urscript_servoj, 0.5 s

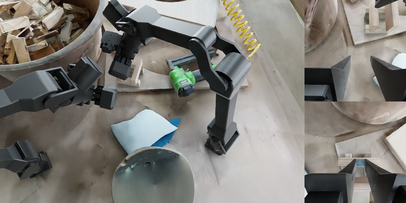R joints -8 110 88 -49 -10 -27, 311 0 116, 13 35 -93, 94 -35 0, 13. L joints 8 73 50 -43 -15 -33, 195 92 124, 44 -18 -88, -35 -94 2, 39. Camera -105 -52 715, 38 -6 -92, -12 -99 2
servoj([-0.1381, 1.9177, 1.5381, -0.8550, -0.1750, -0.4682]) # right
rq_move(216) # right
servoj([0.1370, 1.2807, 0.8804, -0.7511, -0.2693, -0.5820]) # left
rq_move(141) # left

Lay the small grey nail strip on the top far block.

servoj([-0.1388, 1.9235, 1.5041, -0.8143, -0.1770, -0.4629]) # right
rq_move(255) # right
rq_move(139) # left
